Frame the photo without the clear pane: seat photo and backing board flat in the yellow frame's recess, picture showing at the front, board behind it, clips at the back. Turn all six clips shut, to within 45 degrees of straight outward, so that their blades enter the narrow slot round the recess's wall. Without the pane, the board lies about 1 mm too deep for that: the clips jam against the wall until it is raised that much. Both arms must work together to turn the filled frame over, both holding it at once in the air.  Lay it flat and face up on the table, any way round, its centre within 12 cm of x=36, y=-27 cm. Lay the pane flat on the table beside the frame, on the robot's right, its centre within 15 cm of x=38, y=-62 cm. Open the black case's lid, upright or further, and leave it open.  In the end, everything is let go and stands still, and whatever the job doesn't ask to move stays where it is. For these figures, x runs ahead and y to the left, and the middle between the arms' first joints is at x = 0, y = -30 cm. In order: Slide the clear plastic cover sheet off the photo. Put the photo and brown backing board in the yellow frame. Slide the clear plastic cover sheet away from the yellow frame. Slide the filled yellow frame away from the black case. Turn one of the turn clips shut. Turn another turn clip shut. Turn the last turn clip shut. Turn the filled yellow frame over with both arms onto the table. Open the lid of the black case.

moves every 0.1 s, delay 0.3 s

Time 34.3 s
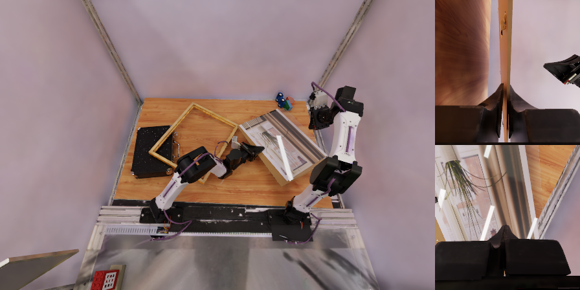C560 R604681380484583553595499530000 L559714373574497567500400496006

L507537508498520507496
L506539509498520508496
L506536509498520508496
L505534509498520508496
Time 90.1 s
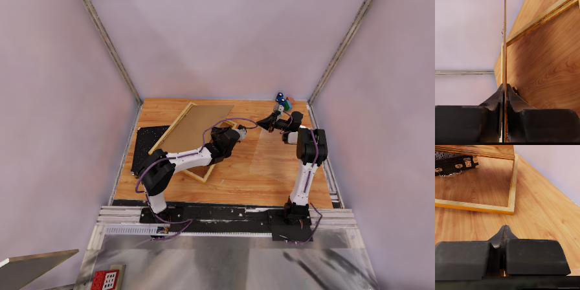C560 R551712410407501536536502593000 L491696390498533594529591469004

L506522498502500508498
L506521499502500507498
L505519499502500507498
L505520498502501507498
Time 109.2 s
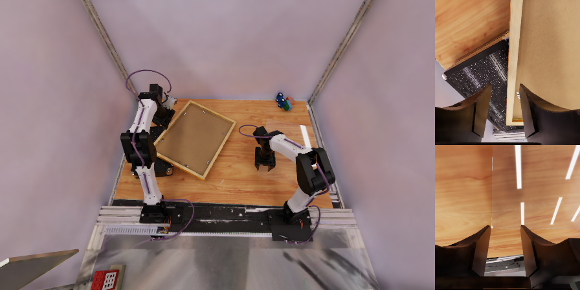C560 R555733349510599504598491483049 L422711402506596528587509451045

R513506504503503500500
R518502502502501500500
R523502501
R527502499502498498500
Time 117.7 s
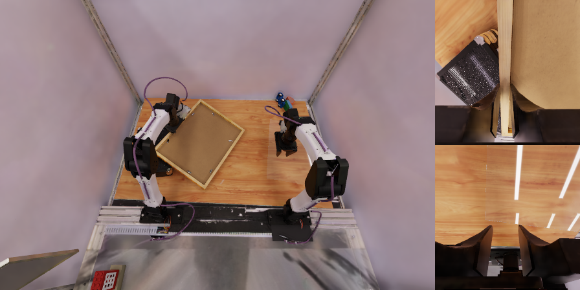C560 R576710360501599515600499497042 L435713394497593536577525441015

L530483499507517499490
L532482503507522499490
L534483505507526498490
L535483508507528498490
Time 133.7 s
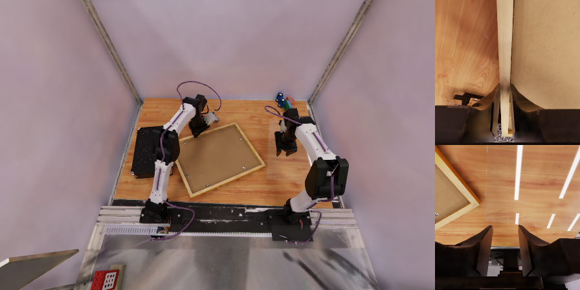C560 R576710360501599515600499497042 L463727395513599502539497408015

L507467507521509499490
L511470509518511499490
L514473509516512499490
L518478510513515499490
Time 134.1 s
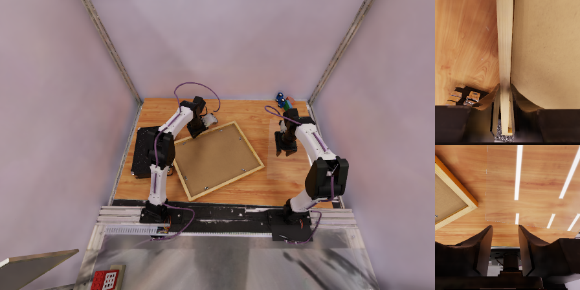C560 R576710360501599515600499497042 L461724394513599511539505408015

L523479510512517498490
L528481511511520498490
L532483512510522497490
L535485513508523496490
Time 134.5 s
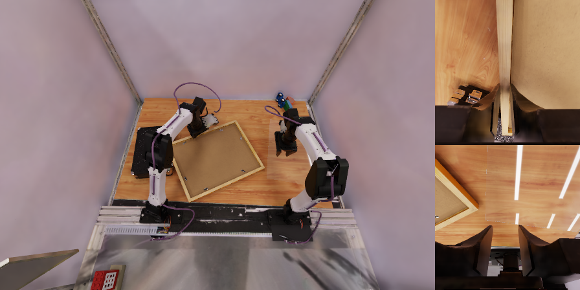C560 R576710360501599515600499497042 L462723393513598515536509407015

L537488513507524496490
L537491513505523496490
L535493509504522496490
L534497506501521496490
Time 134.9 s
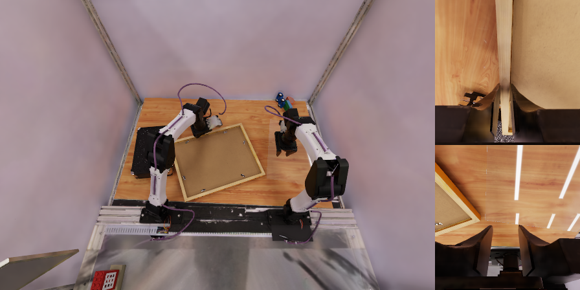C560 R576710360501599515600499497042 L467723394515598515525511404015

L534496503500520496490
L534495503499519495490
L533495502499517495490
L529496502498515494490
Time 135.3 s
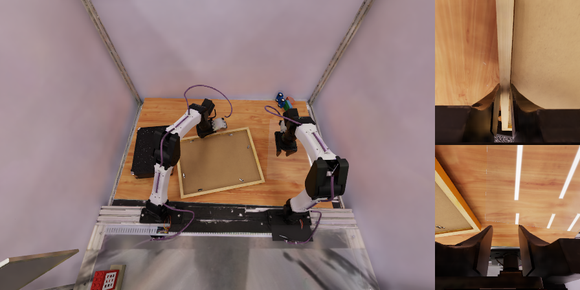C560 R576710360501599515600499497042 L474729397518598509511507401015

L525495501498513494490
L523492501499511494490
L521489501500510494490
L519487501501509494490
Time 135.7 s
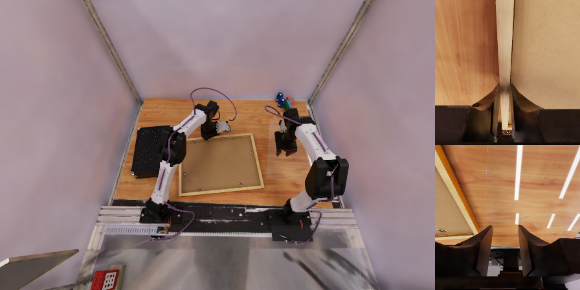C560 R576710360501599515600499497042 L478736397518598500502499400015

L518490500500508494490
L518493499500508494490
L518496499499507494490
L517498498498507493490
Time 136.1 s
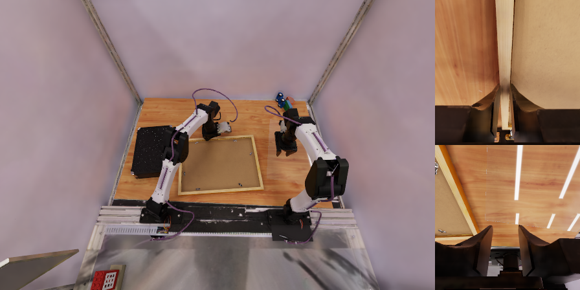C560 R576710360501599515600499497042 L479738398518598496500496400015

L517499498498507493490
L517499497498507493490
L516499496498507493490
L516499496499506493490
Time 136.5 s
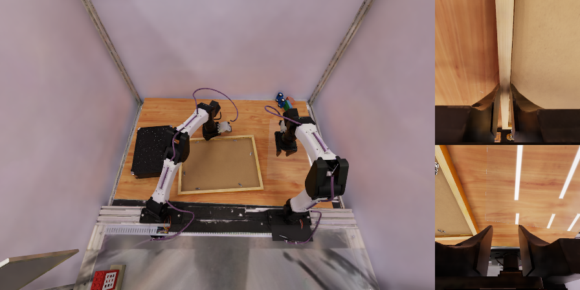C560 R576710360501599515600499497042 L480738398518598495499495400014

L516499496499506493490
L516499496499506493490
L516499496499506493490
L515499496499506493490
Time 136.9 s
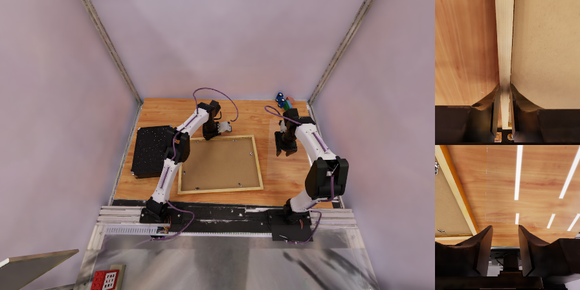C560 R576710360501599515600499497042 L480738399518598494498494400014

L515499496499506493490
L515499496499505493490
L515499496499505493490
L515499496499505493490
L515499496499505494490
L515499496499505494490
L515499496499505493490
L515499496499505494490
L515499496499505494490
L513493496501505494490
L511486497504505494490
L517479496506506494490
L522473497508507494490
L526473498508507495490
L527473499508506495490
L522478501506503495490
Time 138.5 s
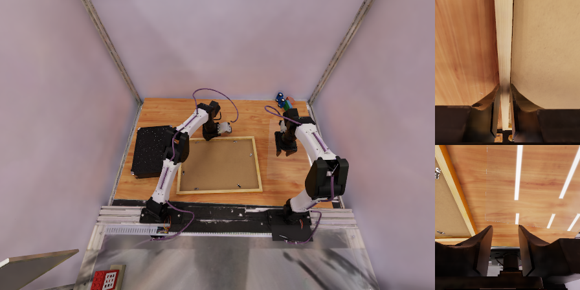C560 R576710360501599515600499497042 L480738398519598494496495400015

L515482504505500496490
L507485508503497497490
L503488510503495497490
L503491509502495497490
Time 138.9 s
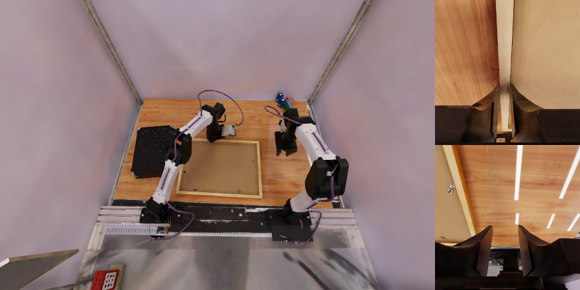C560 R576710360501599515600499497042 L486738395520598492487495401015

L501494507500494498490
L501494507500494498490
L501497506499493498490
L498500503498493498490
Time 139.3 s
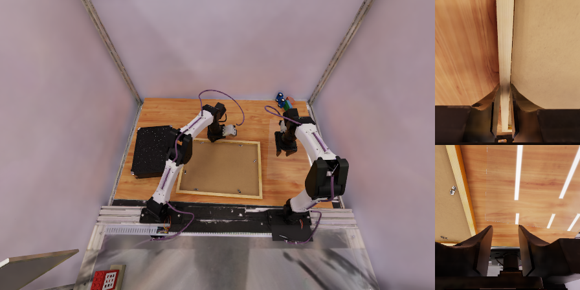C560 R576710360501599515600499498042 L487738395521597492486495401015

L498499502498493498490
L498499502498493498490
L498499502498493498490
L498499502499493499490
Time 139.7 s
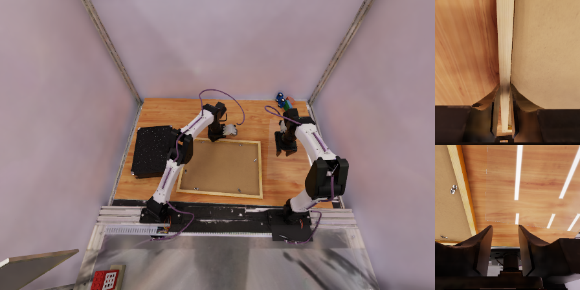C560 R576710360501599515600499498042 L488738396521597492485495401015

L498499502499493499490
L498499502499493499490
L498499502499493499490
L498500502499493499490
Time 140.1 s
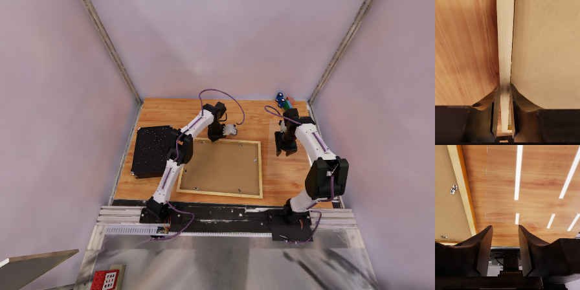C560 R576710360501599515600499498042 L488738396521597491485495401015

L498500502499494499490
L498500500499495500490
L499500499499496500490
L499500498
L499500497
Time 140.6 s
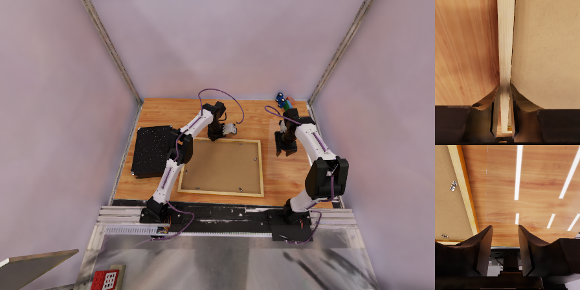C560 R576710360501599515600499498042 L488738397523597492488495401015

L499500497
L499500497
R483509505496509499508 L499500497499500501527
R466518511492519498508 L499500497499500501527
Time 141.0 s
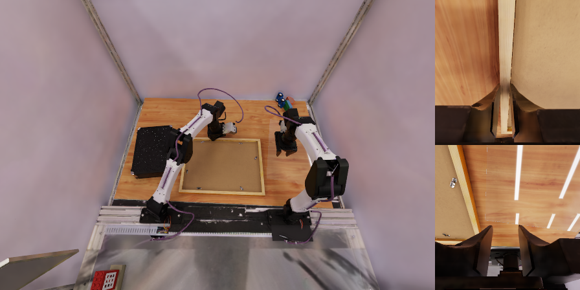C560 R576710360501599515600499498042 L488738397524597493491495401015

R452528516489525498513 L499500497499501501524
R446532518489529497508 L498499499501504502500
R453536515490532497506 L498492499501505502500
R459539515491534497500 L498485500501505502500
R475527510494526498500 L498480501501504502500
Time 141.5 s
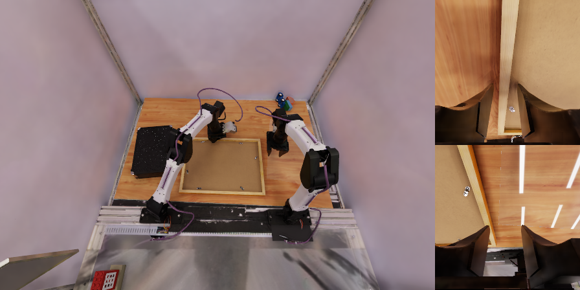C560 R565717363502600506599498487053 L489738397525596492495493400038

R487514508498518498500 L499475504503504501500
R494501506501510499500 L493472497505492502500
R496495507503506500500 L485471487506480504500
R497495505502504500500 L474472475506468506506
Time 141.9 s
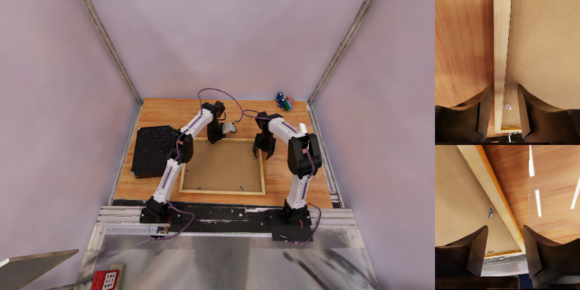C560 R554729366505600494593493465057 L487738395523597488496489401038

R498495504502502500500 L469464470509460507506
R498496504 L466463469511456507506
R499497502 L464467468513454507500
R500498501 L461474466512453507505
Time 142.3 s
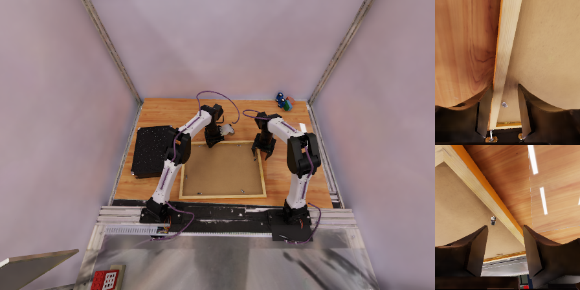C560 R553730367505600494590493458057 L482737386519597486514484402041

L460479467512454507500
L460482470512454507505
L458485471511453507500
L460489472510452507500
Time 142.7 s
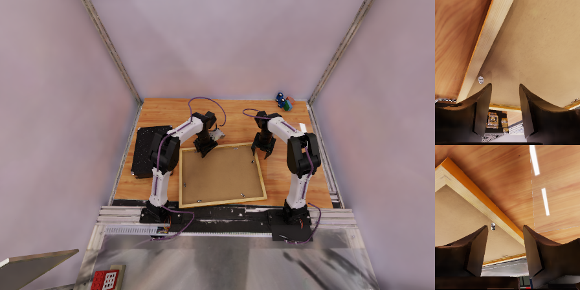C560 R552729368505600495590494457057 L472732369512599490550485415044

L462493473509452507500
L468500479508454507500
L473505484507457507500
L482504497508470505500
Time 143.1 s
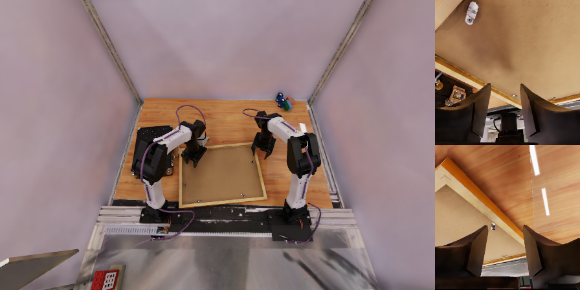C560 R552729368505600495590494457057 L460731351506600493587491451047

L490499507510483504500
L496494514512493502500
L497492516512498502500
L495492514511500502500
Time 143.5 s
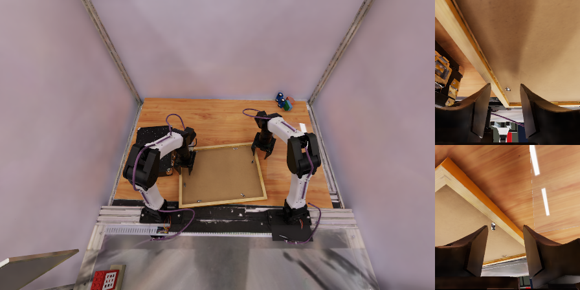C560 R552729368505600495590494457057 L454734342502599490599497488047

L495492513510501502500
L495493512509502502500
L496496508506502502500
L497500504503502502500
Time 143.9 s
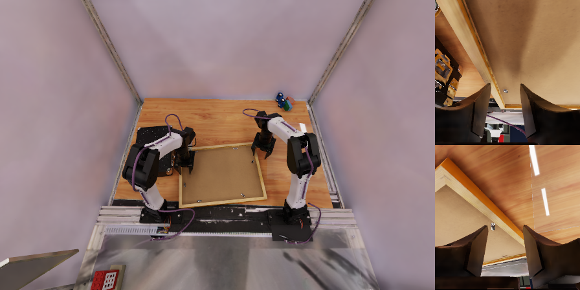C560 R552729368505600495590493457057 L454734343502600493600497493047

L498502501
L499502499
hold
hold
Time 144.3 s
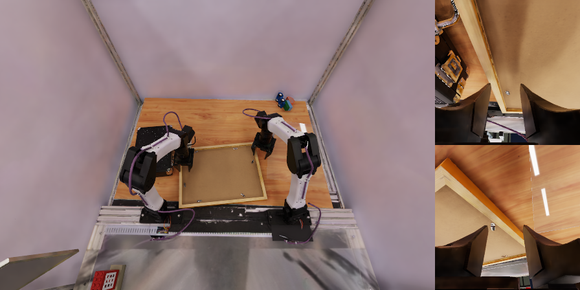C560 R552729368505600495590493457057 L453732346501600501600500493047

hold
R495490494500497500500 L499490488499498500500
R490480488500493500500 L499481477499495500500
R486488485500490500500 L498481465499493500500
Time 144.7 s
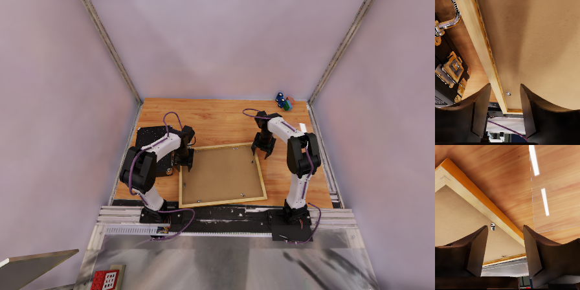C560 R553729368505600495590493457057 L453732346500600501600500492047

R487499483499490500500 L498485460499492500500
R492512483498492499500 L498493460497492500500
R498518484496495498500 L498498470496493501500
R501516488497497498500 L499504477496493501500
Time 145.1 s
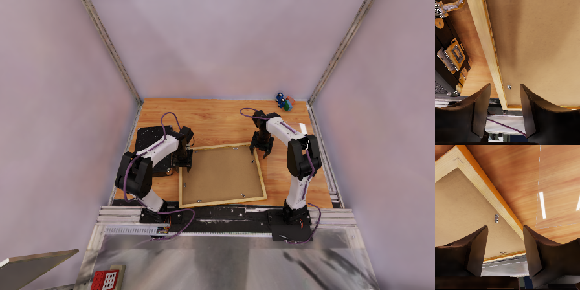C560 R550726367505600497592495462057 L452729343501600503600499494047

R502510494 L501507482497494500500
R502508496 L501508483497494500500
R503508495 L503507488499495499500
R503507494 L505505492500495499500
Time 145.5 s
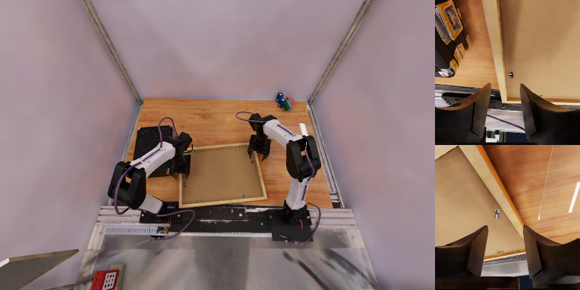C560 R547727363505600497595494469057 L451728333500600502600500499047

R503507494 L505505493501495499500
R502506494 L505505493501495499500
R501504496 L504506493501496499500
R501503498 L504504495500496499500
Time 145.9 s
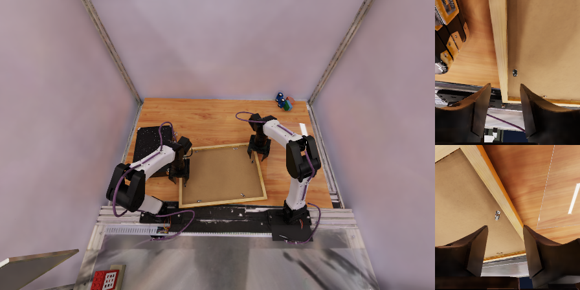C560 R547727364506600497595494469057 L450730329499600500600501501047

L504502498500497499500
L504500500500497499500
L504500500
L504500499
